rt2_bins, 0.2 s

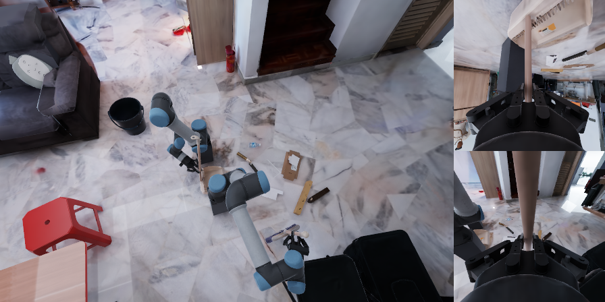R 316 -713 626, 49 74 -47, 85 -52 7, 18. L -88 -7 272, 59 -72 -38, 76 65 -5, 17. Camera -109 -811 1923, 15 48 -87, 95 -30 0

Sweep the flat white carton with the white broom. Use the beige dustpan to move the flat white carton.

0 130 129 127 128 128 129 254 128 128 128 128 128 128 254
